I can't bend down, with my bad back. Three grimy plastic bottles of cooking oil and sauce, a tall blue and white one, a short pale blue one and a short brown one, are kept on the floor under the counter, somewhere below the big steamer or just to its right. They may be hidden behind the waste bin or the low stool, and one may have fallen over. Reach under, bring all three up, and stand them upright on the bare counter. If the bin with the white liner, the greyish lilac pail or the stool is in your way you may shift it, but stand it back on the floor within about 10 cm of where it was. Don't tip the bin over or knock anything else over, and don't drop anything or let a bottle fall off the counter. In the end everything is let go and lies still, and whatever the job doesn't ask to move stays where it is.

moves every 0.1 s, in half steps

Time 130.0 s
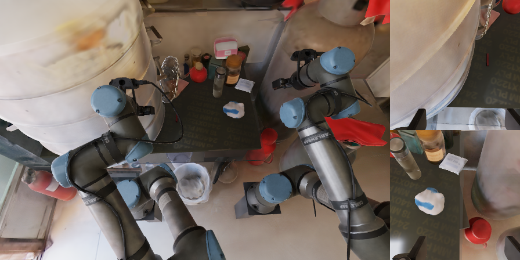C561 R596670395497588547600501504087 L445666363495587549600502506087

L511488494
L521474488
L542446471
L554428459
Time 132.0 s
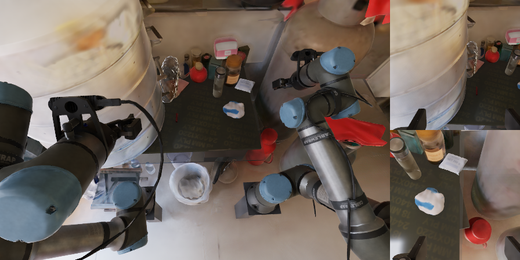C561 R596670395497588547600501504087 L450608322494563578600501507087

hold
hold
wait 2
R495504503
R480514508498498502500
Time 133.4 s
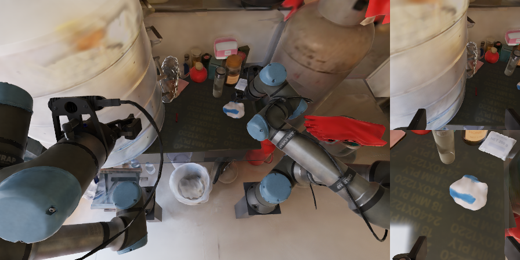C561 R555699399493592538599503511087 L450608322494562578600501507087

R333632446492492499500
R337636424494492497500
R347638404497490495500
R363636386497490493500
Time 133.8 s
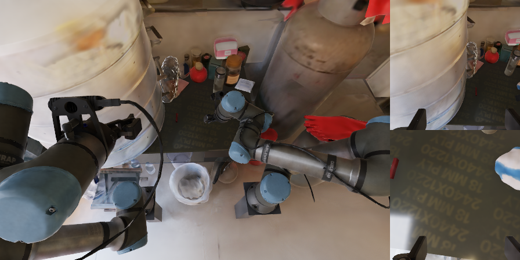C561 R526724384493594534599501516087 L450608322494562578600501507087

R382634372499490496500
R402628363503490496500
R424622362505488497500
R446612366507488497500
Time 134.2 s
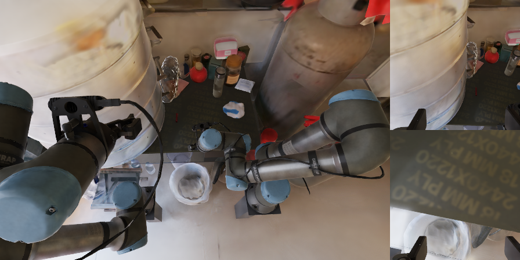C561 R509748360493593535597499523087 L450608322494562578600501507087

R465602373508488500500
R480592382510488502500
R493582395510488502500
R503570409507490503500
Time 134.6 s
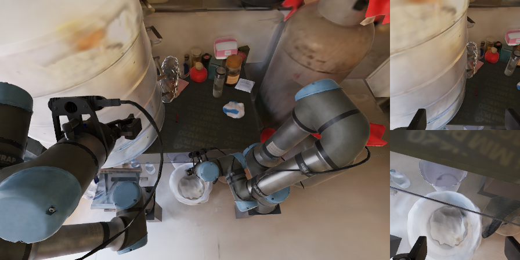C561 R505764339489591540595498530087 L450608322494562578600501507087

R509560422507490505500
R512548437507492505500
R512538449507492505500
R511528463505494505500
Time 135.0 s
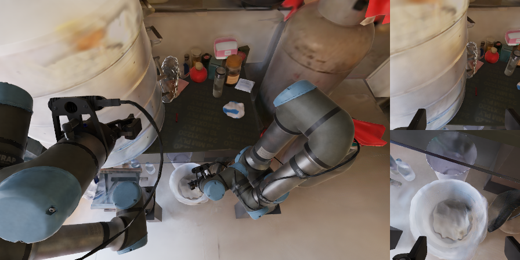C561 R507773327484589543594500535087 L450608322494562578600501507087

R507520473503494505500
R505512485
R501506494
hold
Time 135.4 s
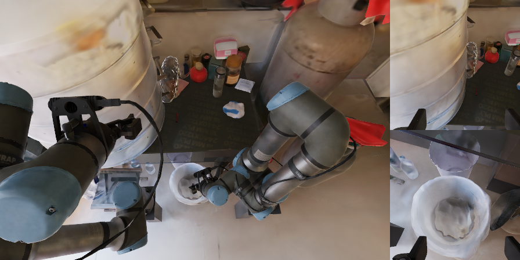C561 R508775325482588543593501537087 L450608322494562578600501507087

hold
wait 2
R498500498
R487504493500496498500
R472508485502494498500
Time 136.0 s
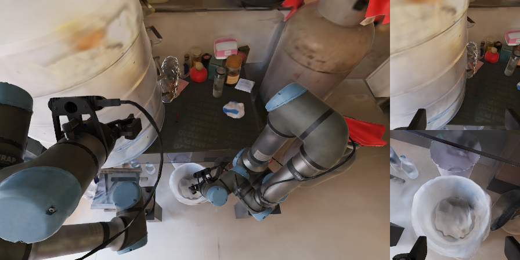C561 R507776324482588543592500538087 L450608322494562578600501507087

R456516475503490496500
R445524469505488497500
R435536465505484495500
R429550464505482493500
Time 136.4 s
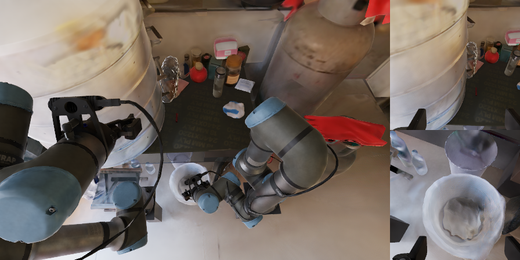C561 R497781318481588544589496546087 L450608322494562578600501507087

R427564464505480493500
R427580468507478493500
R432592471507478493500
R437604476508478491500
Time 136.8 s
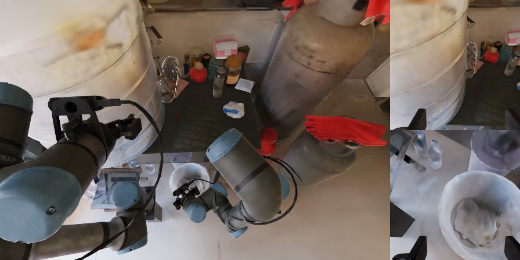C561 R484796312478587545581490557087 L450608322494562578600501507087

R448612482508480491500
R459618492507480493500
R470616498507482493500
R479610504507482493500
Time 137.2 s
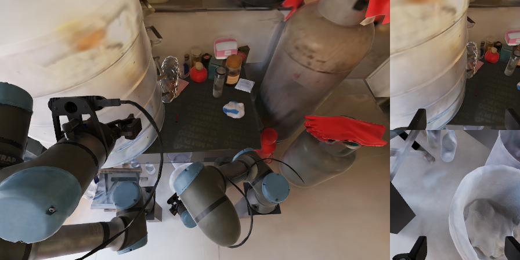C561 R476817311477585546573484566087 L450608322494562578600501507087

R487598506505486495500
R494584509505488497500
R499564508503492496500
R501540504503494496500
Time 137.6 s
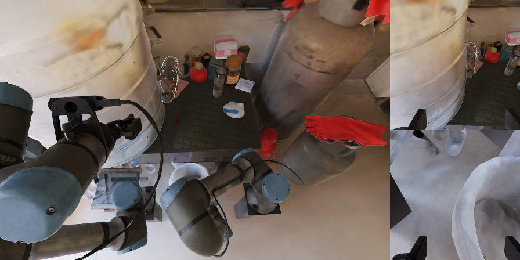C561 R475831312476585547568480571087 L450608322494562578600501507087

R502516502
R500504500
hold
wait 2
R489528514
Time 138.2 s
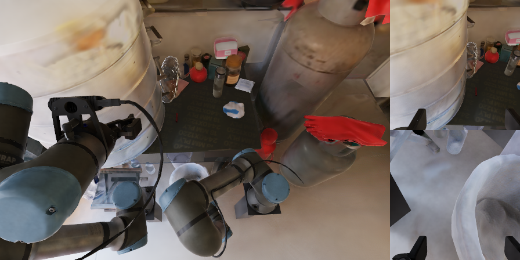C561 R475833312476585547567479571087 L450608322494562578600501507087

R475582544
R473604558
R486568540
R496520511
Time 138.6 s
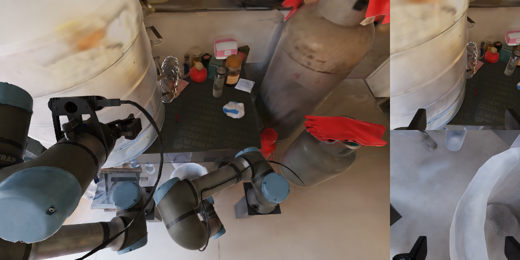C561 R472846320476585547567479571087 L450608322494562578600501507087

hold
hold
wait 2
R498500500500500500460
R498500500500500500460
